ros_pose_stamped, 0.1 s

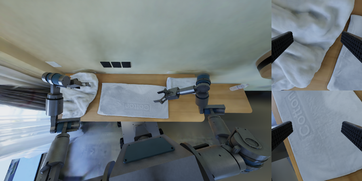R 355 -195 157, 14 52 -84, 73 -63 -27, 93. L 610 455 132, 20 3 -98, -1 -100 -3, 93. Camera 246 20 874, 28 -6 -96, -21 -98 0
right_pose: {position: {x: 0.3554, y: -0.1952, z: 0.1572}, orientation: {x: -0.887, y: -0.366, z: -0.170, w: 0.224}}
right_gripper: {position: 0.0928}
left_pose: {position: {x: 0.6102, y: 0.4553, z: 0.1322}, orientation: {x: -0.995, y: 0.005, z: -0.101, w: 0.017}}
left_gripper: {position: 0.0927}

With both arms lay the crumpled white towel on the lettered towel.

right_pose: {position: {x: 0.3598, y: -0.1902, z: 0.1589}, orientation: {x: -0.886, y: -0.364, z: -0.175, w: 0.229}}
left_pose: {position: {x: 0.6172, y: 0.4556, z: 0.1274}, orientation: {x: -0.993, y: 0.005, z: -0.115, w: 0.018}}
